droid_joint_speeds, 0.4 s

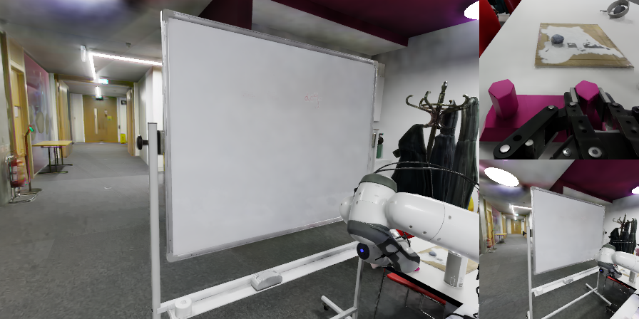R joints 40 75 -59 -129 -50 162 -31, 393 -399 45, -13 -94 -31, -99 12 4, 25. Camera -128 861 652, 86 -50 -14, -50 -87 4

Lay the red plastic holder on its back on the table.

[-0.03, 0.04, 0.01, 0.03, 0.00, 0.01, 0.02, 1.00]
